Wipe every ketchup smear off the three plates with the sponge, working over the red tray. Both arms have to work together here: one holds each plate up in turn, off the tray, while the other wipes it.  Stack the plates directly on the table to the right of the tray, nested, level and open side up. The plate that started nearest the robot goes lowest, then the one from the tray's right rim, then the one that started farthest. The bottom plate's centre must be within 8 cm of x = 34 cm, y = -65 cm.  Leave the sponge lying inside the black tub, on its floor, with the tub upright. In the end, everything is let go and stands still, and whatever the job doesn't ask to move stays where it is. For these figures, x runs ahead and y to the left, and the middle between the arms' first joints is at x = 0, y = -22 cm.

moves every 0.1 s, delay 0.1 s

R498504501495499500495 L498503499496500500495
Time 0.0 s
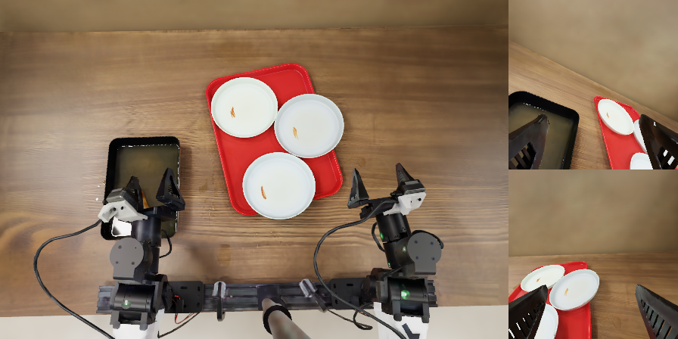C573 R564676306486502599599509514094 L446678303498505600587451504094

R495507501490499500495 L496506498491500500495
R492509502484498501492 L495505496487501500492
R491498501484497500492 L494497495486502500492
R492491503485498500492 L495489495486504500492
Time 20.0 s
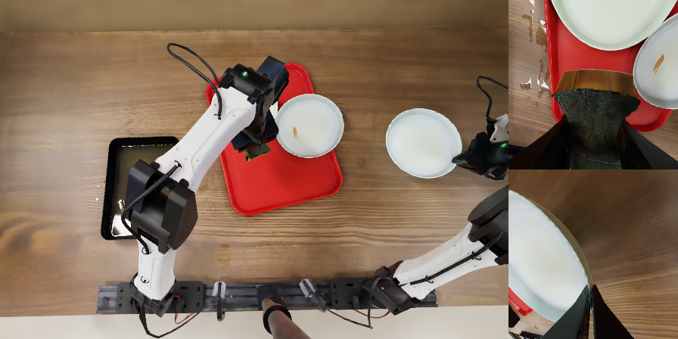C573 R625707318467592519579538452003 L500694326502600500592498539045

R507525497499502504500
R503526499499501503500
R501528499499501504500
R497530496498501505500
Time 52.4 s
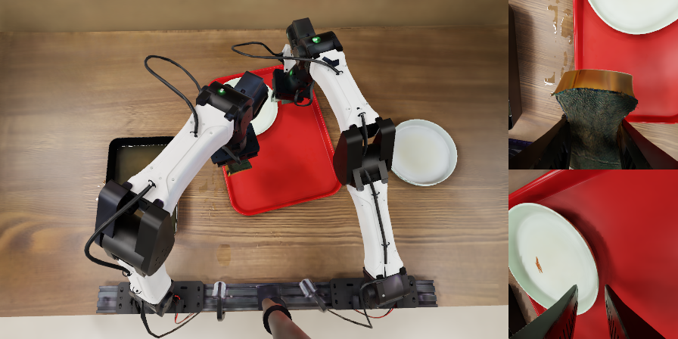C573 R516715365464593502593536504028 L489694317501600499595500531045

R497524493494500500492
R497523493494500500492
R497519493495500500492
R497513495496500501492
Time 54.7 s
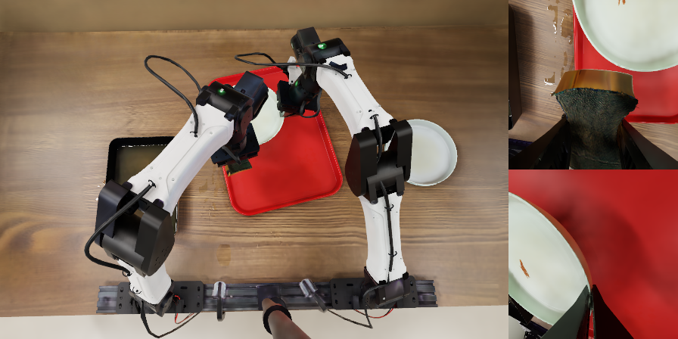C573 R519710350465593494593536501003 L489694317501600499595500531045

R515483467504500501500 L509500503
R515484469504500501500 L511500504500501500500
R514483473504500501500 L517497507
R512484478504500501500 L521492510502502499500
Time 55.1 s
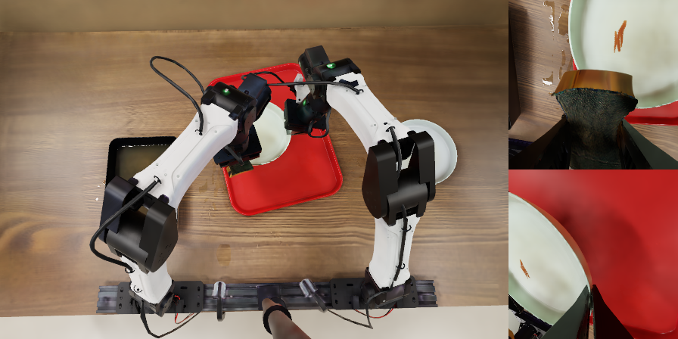C573 R523709338465593493594535501003 L491696317500600498595501531045

R511486480504500501500 L521492510
R509486484504500501500 L518493508
R508486488504500501500 L515493507501500500500
R506487494504500501500 L511493506
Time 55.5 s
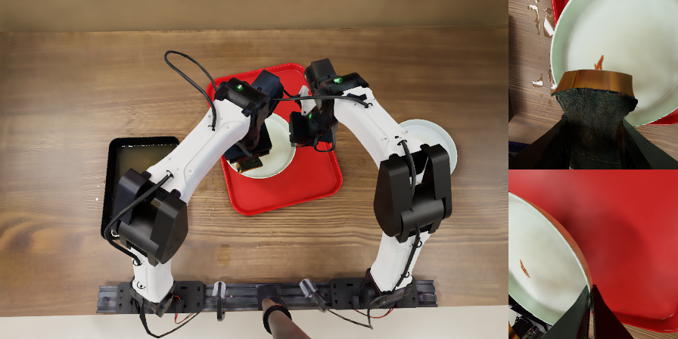C573 R525708329465593493594535501003 L497696319499600497596502528045

R506488497505500501500 L511493506
R506488497505500501500 L510493505
R506487496504500501500 L511493506
R506487496504500501500 L511493505501501499500
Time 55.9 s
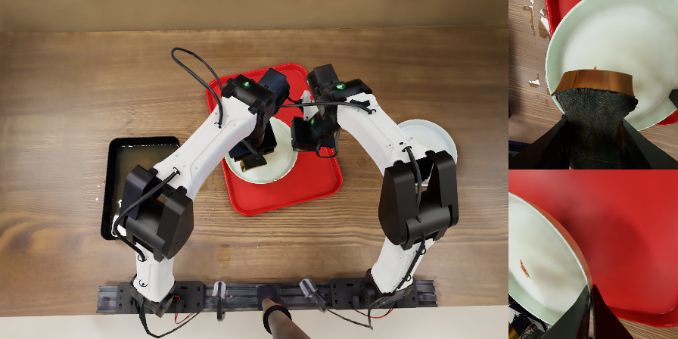C573 R526708326465593493594535501003 L499696320499600497596502528045

R506488496504500501500 L510493505
R506489497504500501500 L510494505
R505488501504500501500 L508494504
R504489503505500501500 L506494503
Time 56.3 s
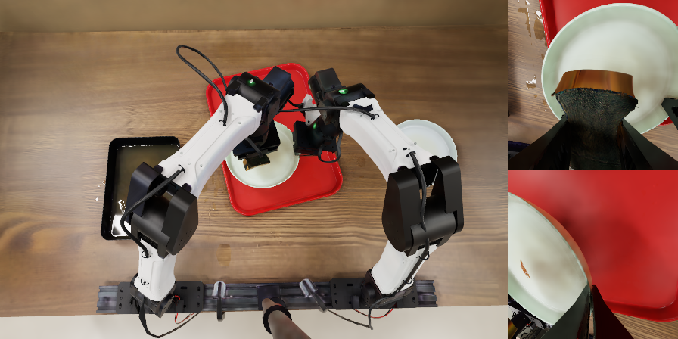C573 R527708324465593493594535501003 L500696320499600497596502528045

R504489504505500501500 L505493503
R504489504504500501500 L505493502
R504488504504500501500 L505493502
R503490504503500500500 L504495502
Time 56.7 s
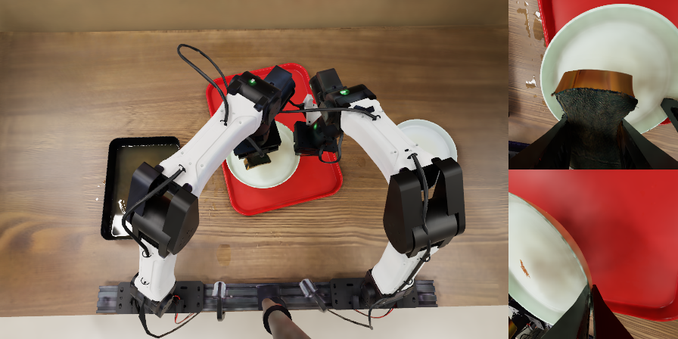C573 R527707324465593494593535501003 L501695321499600497596502527045

R502493502 L503497501
R501497501 L501499500
R501498502 L501500500
R501498502
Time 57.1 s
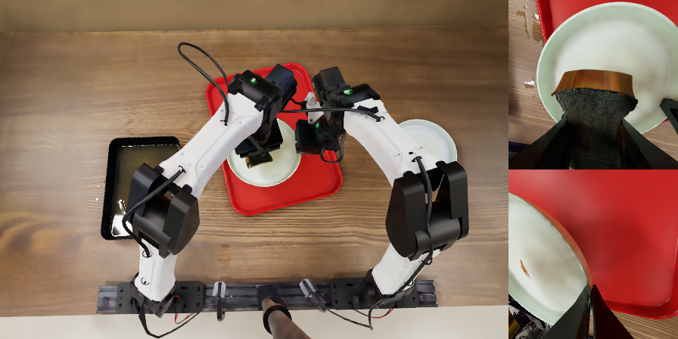C573 R528705325464593496593536502003 L501694321499600498596501528045

R500498502
R500498502
R500498502
R499497502
R499497502
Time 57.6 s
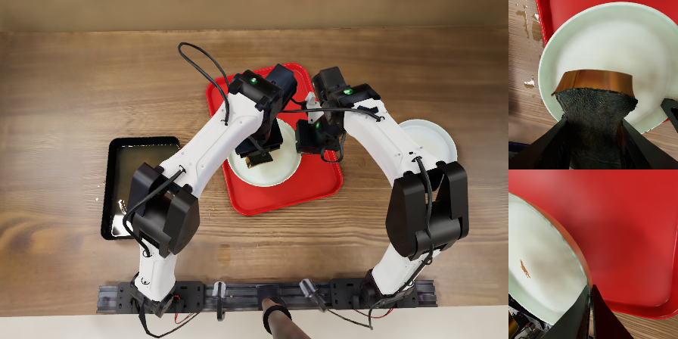C573 R528705325465594496594535502003 L501694321499600498596501528045

R499498502
hold
hold
hold
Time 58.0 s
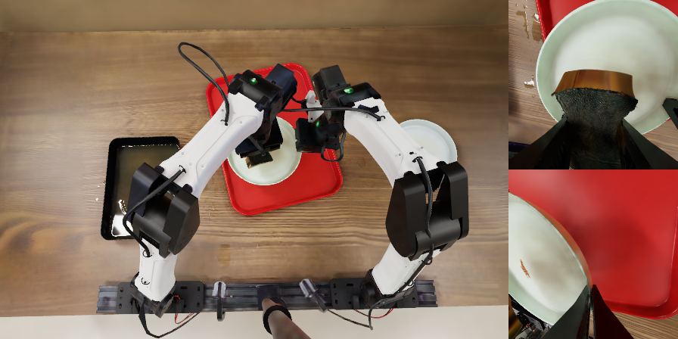C573 R528705326465593497593535502003 L502694321499600498596501528045

hold
L501504498
L502508497500500499500
L504518494500500497500
L504527489500499496500
L501526486498499497500
L499517487499499497500
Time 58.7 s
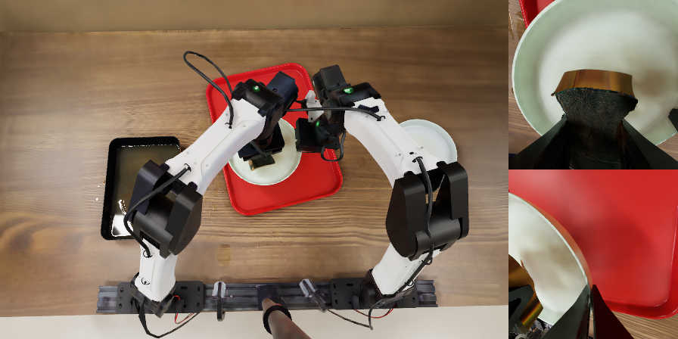C573 R528705326465593497593535502003 L503703320501600498596500528045

L499510492501499497500
L497509493
R497500499 L493507497501500500500
R496499499500499503500 L490505501501500501500
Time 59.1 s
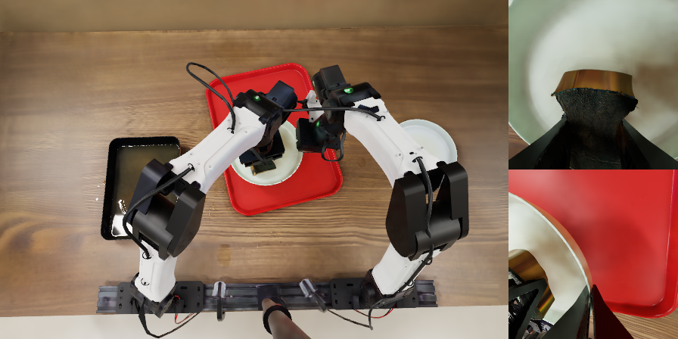C573 R529705326467594498594533502003 L504706320504600500596497528045

R496499498500499503500 L488504509
R496499497499499503500 L487504516
R497499497499499503500 L487503522500500500500
R497499498 L488505523498500500500
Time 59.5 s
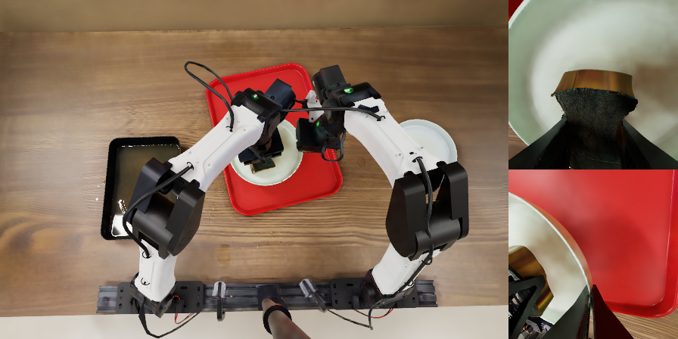C573 R529705326467594498594533502003 L504706323504600501596496528045

R497500498 L491506510496501500500
R498500498 L494507498496502499500
R498500498 L498507487497502499500
R499500498 L500507478497501500500
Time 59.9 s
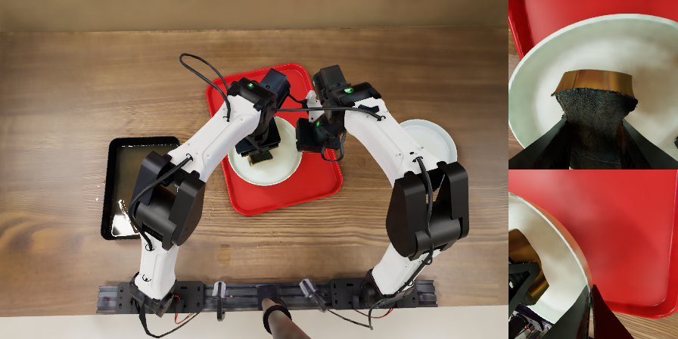C573 R528705326465594497594535502003 L502706326505600500596496529045

R499501498 L501507473498501501500
L503504472500501501500
L499504483501500501500
L494504494502500502500
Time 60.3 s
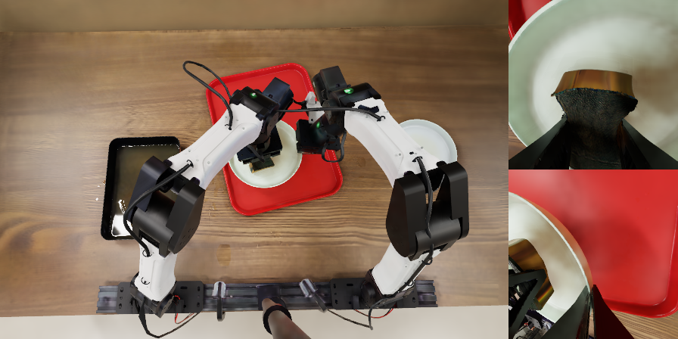C573 R528705325465594496594535503004 L504707322505600500596496528045

L489504506
L487504514
L488502519499500501500
L489502523498500500500
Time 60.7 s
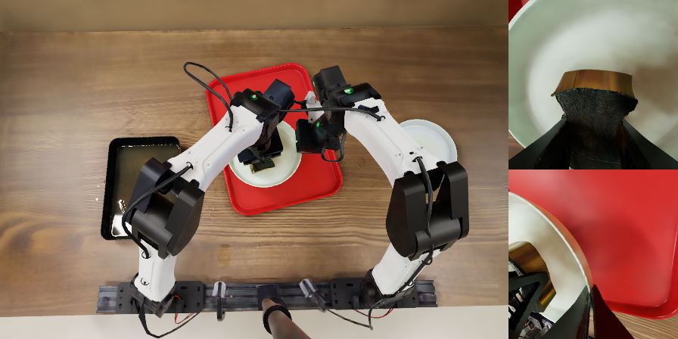C573 R528705325464593497593536503004 L503706323504600501596496528045

R502500499 L491498516
R502501499 L493493507
R502501499 L495480502
R504502500 L497469500
